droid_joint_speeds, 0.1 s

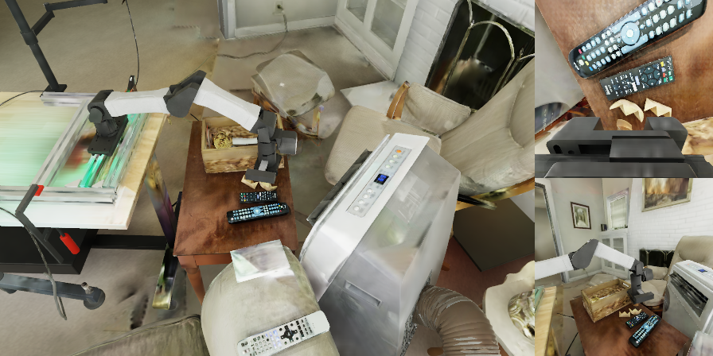R joints -7 170 142 -60 0 95, 538 -23 55, 3 0 -100, -98 22 -3, 21. Camera 543 -869 943, -1 67 -74, 100 2 0

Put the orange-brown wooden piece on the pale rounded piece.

[-0.13, 0.14, 0.38, -0.43, 0.00, -0.08, 0.77]
